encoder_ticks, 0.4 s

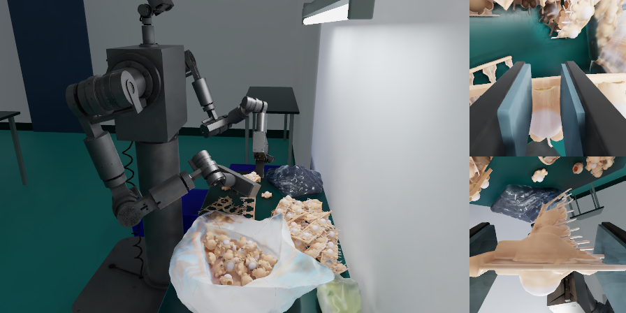R joints 104 -94 60 98 49 -63 -28, 333 -57 197, 23 88 -40, -89 36 28, 56. L joints -113 -98 136 -97 -34 89 -51, 381 57 178, 0 -59 -81, -9 -80 59, 15. Camera 418 -1214 715, -10 93 -34, 99 10 0
3232,979,2728,3168,2605,1334,1732,56,766,929,3592,945,1666,3059,1463,15

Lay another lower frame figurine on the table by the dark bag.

3234,979,2726,3172,2605,1335,1733,15,738,969,3577,865,1641,3157,1424,0
